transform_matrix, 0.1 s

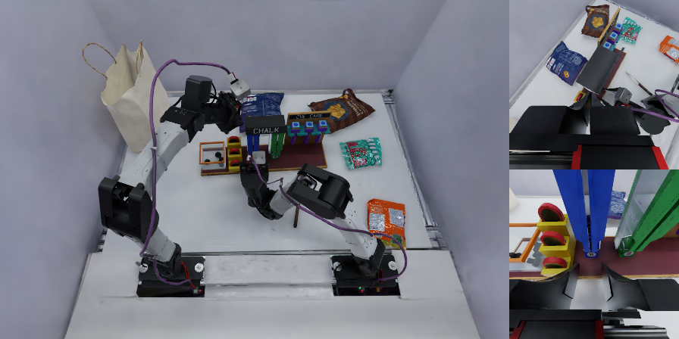R 369 44 41, 99 5 -15, 5 -100 0, 44. L 394 82 267, 48 -72 -50, -84 -55 -1, 0. Camera -171 40 954, 49 0 -87, -1 -100 0
right matrix: 0.155 0.053 0.987 0.369 0.004 -0.999 0.053 0.044 0.988 -0.004 -0.155 0.041; gripper: 0.044
left matrix: 0.268 -0.836 0.480 0.394 -0.421 -0.549 -0.722 0.082 0.867 -0.009 -0.499 0.267; gripper: 0.000

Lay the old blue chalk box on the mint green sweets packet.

right matrix: 0.149 0.059 0.987 0.371 0.001 -0.998 0.060 0.043 0.989 -0.008 -0.149 0.040
left matrix: 0.268 -0.836 0.480 0.394 -0.421 -0.549 -0.722 0.082 0.867 -0.008 -0.499 0.267
